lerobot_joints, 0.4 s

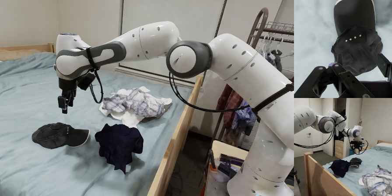R joints -2 59 10 -54 -10 119 -18, 819 47 285, 13 0 -99, -44 90 -5, 61. Camera 219 529 695, 35 -84 -41, -90 -43 11
{"j1.pos": -1.8, "j2.pos": 59.1, "j3.pos": 9.8, "j4.pos": -53.8, "j5.pos": -10.2, "j6.pos": 119.4, "j7.pos": -17.8, "grip.pos": 69}

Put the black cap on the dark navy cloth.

{"j1.pos": -2.2, "j2.pos": 61.3, "j3.pos": 10.3, "j4.pos": -63.8, "j5.pos": -13.0, "j6.pos": 139.9, "j7.pos": -23.3, "grip.pos": 62}
